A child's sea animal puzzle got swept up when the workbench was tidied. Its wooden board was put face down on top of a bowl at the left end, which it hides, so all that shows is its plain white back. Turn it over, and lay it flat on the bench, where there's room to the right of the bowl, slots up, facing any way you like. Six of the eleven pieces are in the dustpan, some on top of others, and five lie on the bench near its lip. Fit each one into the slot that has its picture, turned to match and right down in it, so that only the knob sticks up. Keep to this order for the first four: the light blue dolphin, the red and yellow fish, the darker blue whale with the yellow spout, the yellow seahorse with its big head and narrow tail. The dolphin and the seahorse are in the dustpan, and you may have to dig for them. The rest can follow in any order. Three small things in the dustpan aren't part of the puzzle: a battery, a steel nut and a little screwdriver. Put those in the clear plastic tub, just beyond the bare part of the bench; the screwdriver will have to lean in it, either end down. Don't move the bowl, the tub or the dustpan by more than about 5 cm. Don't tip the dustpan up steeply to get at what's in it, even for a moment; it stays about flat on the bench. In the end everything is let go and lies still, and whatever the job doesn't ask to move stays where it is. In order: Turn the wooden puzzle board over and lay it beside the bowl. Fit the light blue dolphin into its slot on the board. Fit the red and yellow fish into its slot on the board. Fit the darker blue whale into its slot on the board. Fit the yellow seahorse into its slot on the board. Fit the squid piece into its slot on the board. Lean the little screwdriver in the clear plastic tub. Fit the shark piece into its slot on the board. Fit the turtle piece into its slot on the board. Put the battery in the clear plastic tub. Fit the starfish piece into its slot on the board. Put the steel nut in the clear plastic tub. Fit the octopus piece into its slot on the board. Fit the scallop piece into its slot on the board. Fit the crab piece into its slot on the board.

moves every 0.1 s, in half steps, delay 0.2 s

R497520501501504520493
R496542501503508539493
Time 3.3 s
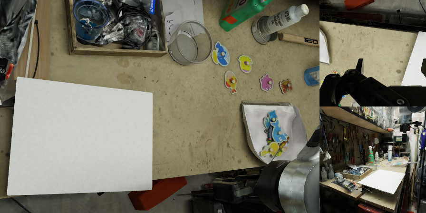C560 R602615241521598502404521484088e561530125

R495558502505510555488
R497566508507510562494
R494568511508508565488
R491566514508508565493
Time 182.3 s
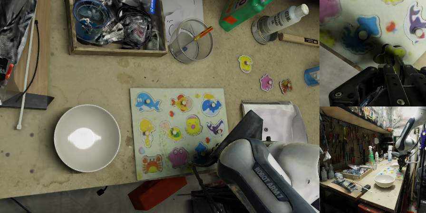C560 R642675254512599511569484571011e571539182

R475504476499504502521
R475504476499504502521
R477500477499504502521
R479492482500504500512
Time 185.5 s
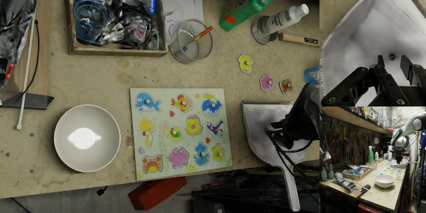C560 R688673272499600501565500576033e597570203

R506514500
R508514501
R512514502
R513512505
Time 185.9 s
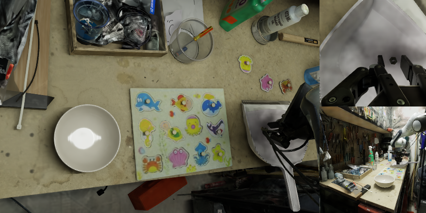C560 R688676272499600500565501576033e597572204

R513510505
R513506505
R511502504
R511500504
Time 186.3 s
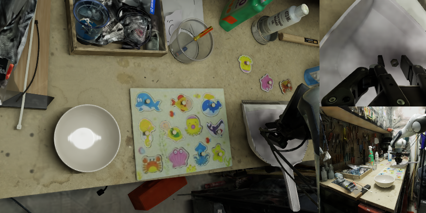C560 R688678272498600500565501576033e598573204

R511498504
R511498504
R511498504
R509500503
R508500503
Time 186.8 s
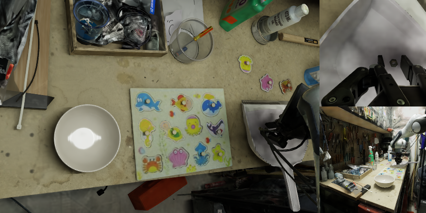C560 R689678273498600500565501576033e598574205

R504500501
hold
hold
hold
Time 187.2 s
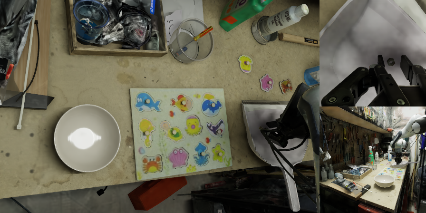C560 R689678273499600501565500576033e598574205

hold
R499500497498500499468
R499500497498500499468
R499500497498500499471
R499500497498500499480
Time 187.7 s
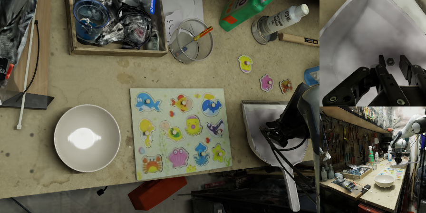C560 R690678273499600501565500576020e598574205

R499500497498500499489
R499500496498500499489
R499500496498500499489
hold
hold
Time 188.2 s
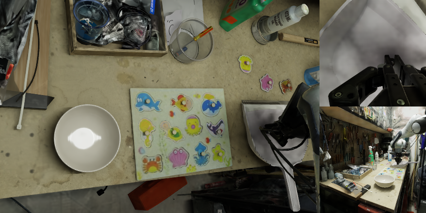C560 R690678273500600500565500576012e598574205

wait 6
R496484501
R495468502
R477446517
R457428529
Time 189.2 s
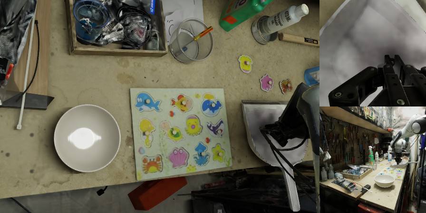C560 R690677273500600500565500576012e597573205

R422422555
R395424572
R376436582501500503490
R367448583
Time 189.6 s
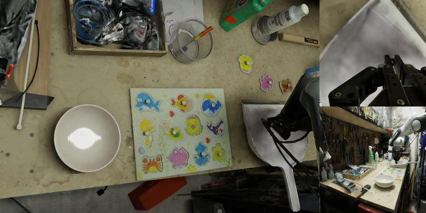C560 R682669281501600501565499576012e593571205

R366460581
R367466577502502501490
R370468576
R372470577
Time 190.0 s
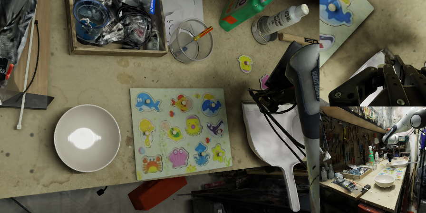C560 R662663297501600502564498577012e585568208

R373470579
R373470584502500501490
R376472589
R376476593502500501490
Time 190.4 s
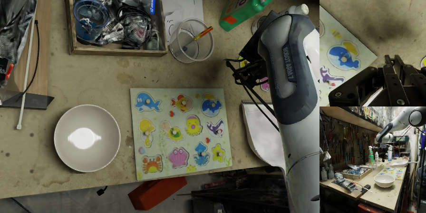C560 R641661311502600503565496576012e577567210

R382486595
R388496597
R412518583
R434538570
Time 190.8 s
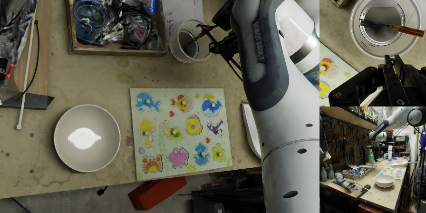C560 R621657324501600505565496576012e571570213

R467552543
R490556526
R503554516
R505550515
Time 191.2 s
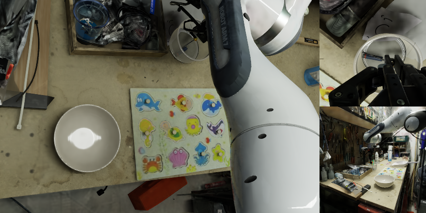C560 R612664331502600503565496576012e569577217

R505542515
R503538516
R501530515506500502490
R501526515506500502490
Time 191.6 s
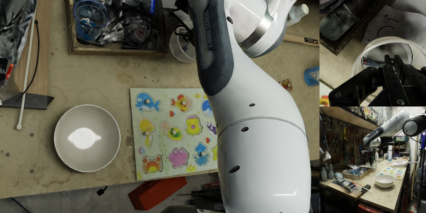C560 R613671331503600502565497576012e569581219

R499516515505500504490
R498508512505500504490
R498502512505500504490
R498500512505500504490
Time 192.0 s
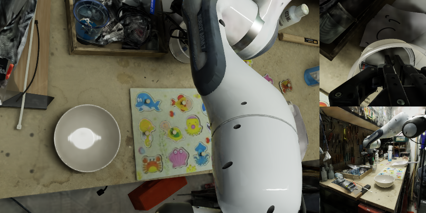C560 R613675331503600502564496576012e569583220

R496500511505500504490
R496500511505500504490
R497500509504500506490
R497500508502500505490
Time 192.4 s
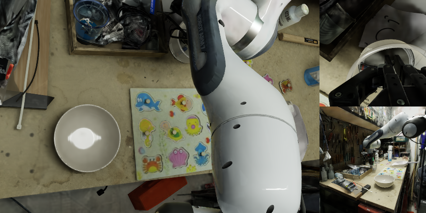C560 R613675332504600503564495576012e569583220

R498500506
R498500506
R499500504
hold
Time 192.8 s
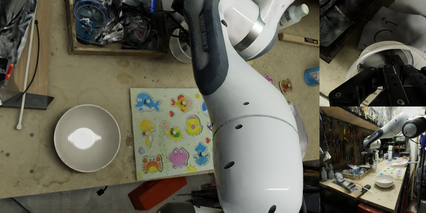C560 R613674333502600504565496575012e570583220

hold
hold
hold
hold
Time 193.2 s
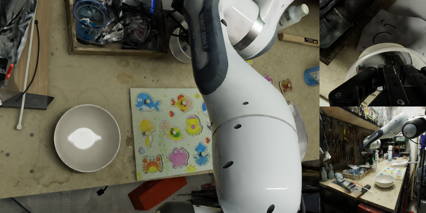C560 R613675333502600505565495576012e570584220

R499498497
R499498497
R499500497
hold
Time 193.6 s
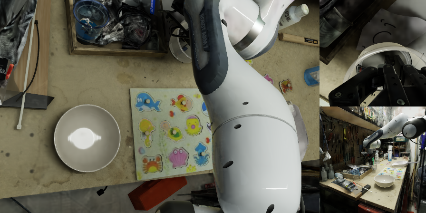C560 R613675333501600504564496576012e570584220

hold
hold
R501500498500500500514
R501500498500500500508
R501500498500500500508
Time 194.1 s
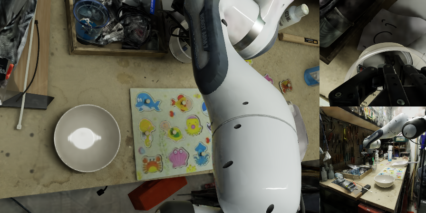C560 R612675333501600504564496576012e570584220

hold
hold
hold
hold
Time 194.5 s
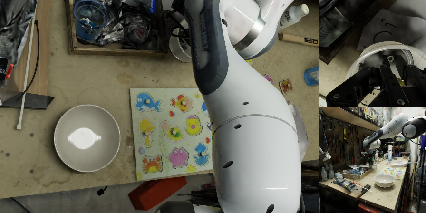C560 R613675333501600504564496576019e570584220

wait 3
R500494500
R500490500
R500472500
R500456500
R498434499
R497416497
R506402496500502500500
R514394492502504501500
R559404483506516500525
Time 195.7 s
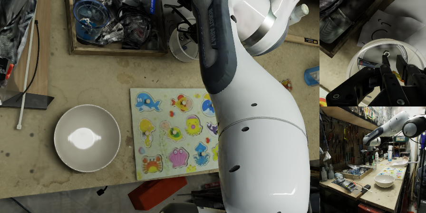C560 R613665333501600505564496576019e571581219

R601416475509528503525
R636442467512542507522
R652462462517552511513
R654482463519558513500
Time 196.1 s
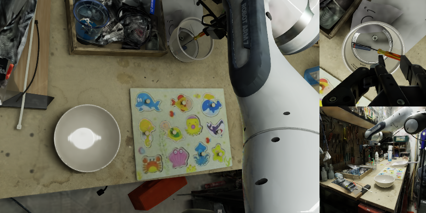C560 R625652332501600510571493570040e575577216

R650492468522562515500
R644508472522564515500
R643520476522564516500
R628552483520560516500
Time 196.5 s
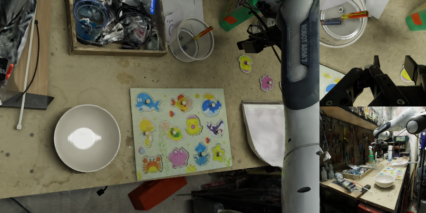C560 R650650325497598520588493547044e585577213

R616580491520556516500
R578594507517544513500
R546598521514536509500
R519580530509526505500
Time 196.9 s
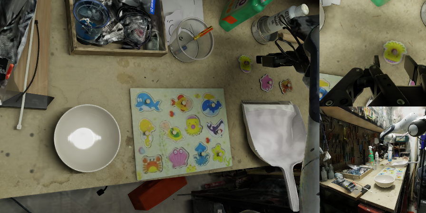C560 R669659319495595529597498522044e593581211

R505562534508518503500
R501540532506512500500
R505524527504510499500
R507516522504510499500
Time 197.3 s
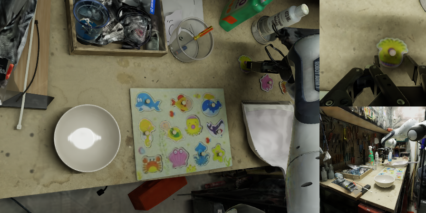C560 R670672321494595532599501515044e596587212

R510514521504508499500
R510514521504508499500
R510516521503508499500
R510514521503508499500
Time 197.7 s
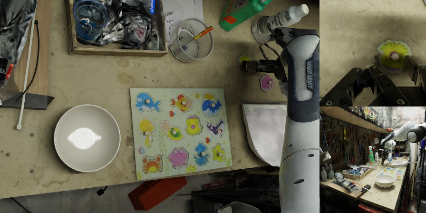C560 R670674322494595532599501514044e596589212

R508514520503508499500
R508510518503508499500
R508506518503506499500
R509502516504506499500
